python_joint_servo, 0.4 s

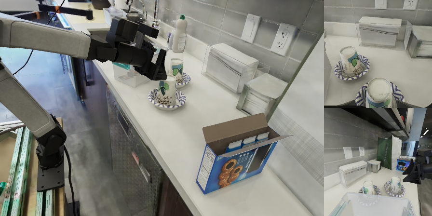R joints 16 69 51 -1 -1 0, 377 110 143, 90 27 -33, 29 -96 -1, 74. Camera 111 -522 463, 35 75 -56, 92 -37 9
arm.servo_j([0.275, 1.204, 0.889, -0.020, -0.018, 0.002])
arm.gripper.move(0.074)

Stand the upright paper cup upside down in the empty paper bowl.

arm.servo_j([0.269, 1.129, 0.956, -0.169, -0.021, -0.006])
